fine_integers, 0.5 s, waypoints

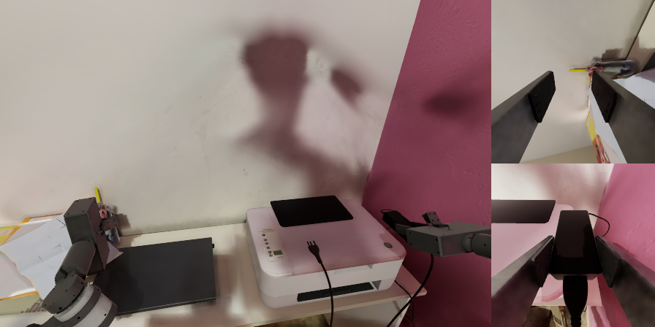R 662 -462 206, 85 16 -50, 18 -98 0, 44. L 669 410 243, 91 37 -17, -16 -7 -99, 42. Base. Camera 142 0 656, 90 0 -43, 0 -100 1
66233,-46244,20625,-26289,-2440,-15228,4370,66863,40973,24277,-15154,10160,-8564,4166,0,0,0

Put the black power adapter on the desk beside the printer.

66688,-50935,11285,-26308,-2280,-15254,2992,66863,40978,24276,-15157,10157,-8551,3972,4,1,-23
